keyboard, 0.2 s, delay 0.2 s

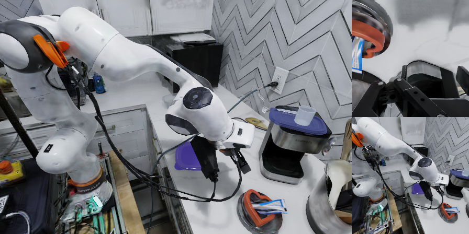R 217 484 407, 50 85 15, -24 -3 97, 70. Camera 602, -1 57 82, 100 2 0

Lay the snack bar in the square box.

> d15 s25 e5 j1 x1
